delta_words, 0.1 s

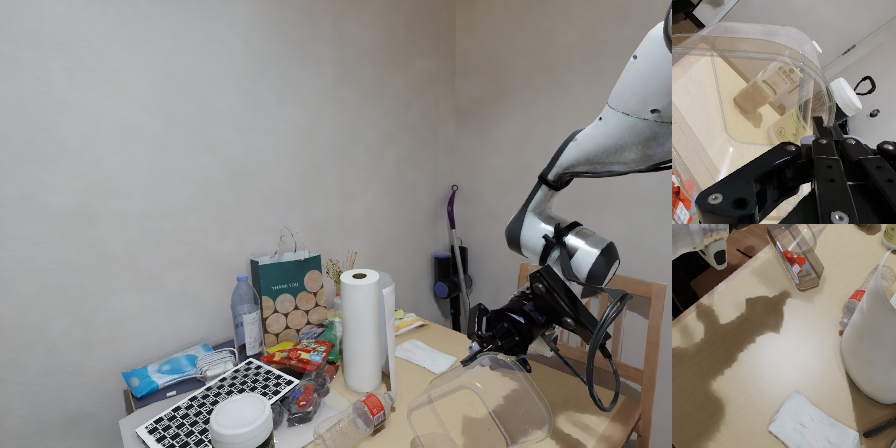R 197 307 502, -83 21 -51, -48 -75 46, 3. Camera 543, -1 15 99, 100 5 0

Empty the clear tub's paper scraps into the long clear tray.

R left 7 up 1 away 16 tipaway 8 ccw 6 tipright 10 close 3
